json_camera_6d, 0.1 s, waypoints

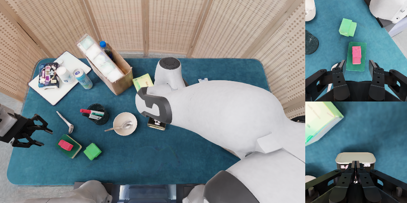R 39 36 818, -5 50 87, 97 24 -8, 1. L -453 150 686, 39 53 75, -48 81 -33, 46. Camera 855, 2 -36 -93
{"right": {"position": [0.039, 0.036, 0.818], "rotation": [0.246, -0.835, 0.492, 0.968, 0.238, -0.080], "gripper": 0.001}, "left": {"position": [-0.453, 0.150, 0.686], "rotation": [0.783, 0.236, -0.576, -0.484, 0.812, -0.325], "gripper": 0.046}}

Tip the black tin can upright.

{"right": {"position": [0.039, 0.034, 0.816], "rotation": [0.247, -0.834, 0.494, 0.968, 0.240, -0.079], "gripper": 0.000}, "left": {"position": [-0.452, 0.150, 0.686], "rotation": [0.781, 0.236, -0.578, -0.485, 0.813, -0.323], "gripper": 0.046}}
